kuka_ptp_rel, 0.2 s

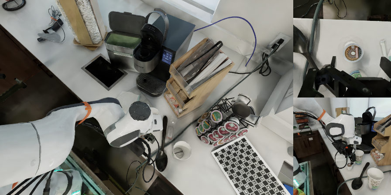R joints -7 -7 -13 -145 -1 140 -20, 423 -155 383, 1 1 -100, 1 100 1, 84. Camera 298 -288 1166, 35 28 -89, 63 -77 0

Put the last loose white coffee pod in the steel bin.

PTP_REL {A1 0.05, A2 0.02, A3 -0.01, A4 0.03, A5 0.04, A6 -0.01, A7 0.01}
GRIP(84.1)
